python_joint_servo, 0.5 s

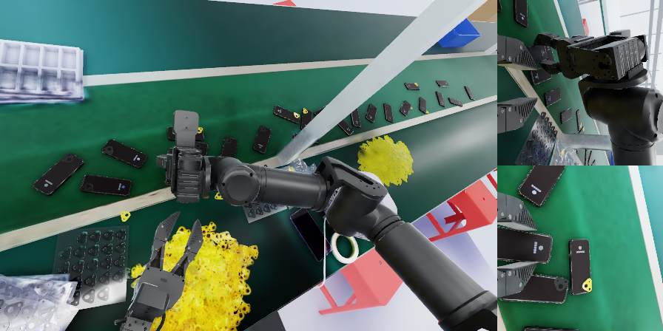R joints -63 -11 77 -76 -115 6 -78, 568 21 43, 51 -9 -86, -26 -97 -5, 48. L joints 29 27 -6 -138 10 21 -20, 380 64 122, 74 -63 -24, -66 -75 -7, 42. Camera 297 162 691, 26 -46 -85, -38 -86 34
right.servo_j([-1.092, -0.186, 1.349, -1.323, -2.009, 0.107, -1.367])
right.gripper.move(0.048)
left.servo_j([0.509, 0.466, -0.103, -2.415, 0.166, 0.358, -0.350])
left.gripper.move(0.042)

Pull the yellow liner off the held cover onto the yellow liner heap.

right.servo_j([-1.094, -0.262, 1.385, -1.495, -2.072, 0.020, -1.391])
right.gripper.move(0.003)
left.servo_j([0.525, 0.445, -0.139, -2.434, 0.113, 0.367, -0.286])
